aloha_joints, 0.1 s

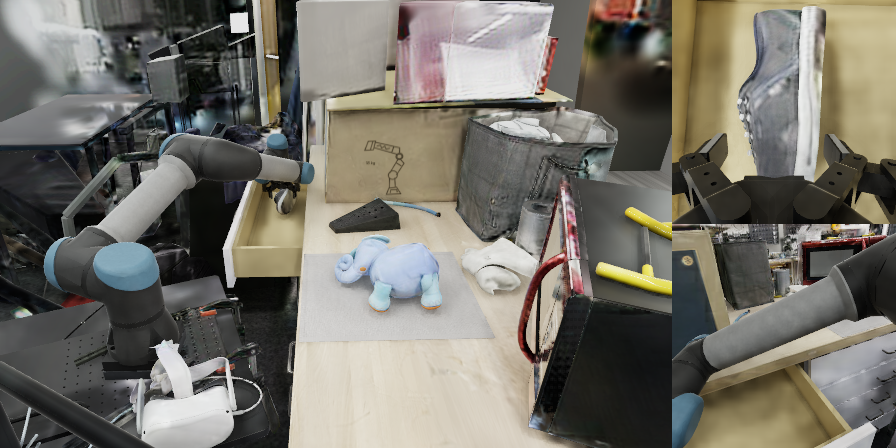R joints -115 -19 42 -134 -80 -23, 929 -242 -107, 39 0 -92, 0 -100 0, 85. Camera -839 -412 657, 89 -2 -45, -3 -100 0
[-2.009, -0.328, 0.724, -2.330, -1.404, -0.407, 1.00]

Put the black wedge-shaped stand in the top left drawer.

[-2.013, -0.370, 0.769, -2.331, -1.403, -0.411, 1.00]
